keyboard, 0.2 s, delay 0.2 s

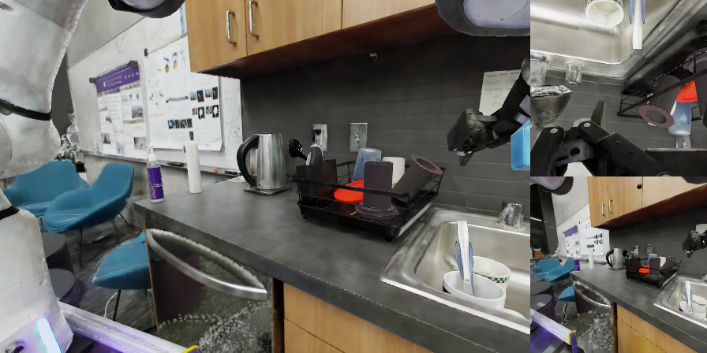R 346 65 380, 28 64 71, -93 -1 37, 88. Camera 394, -1 19 98, 100 3 0

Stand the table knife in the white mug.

-
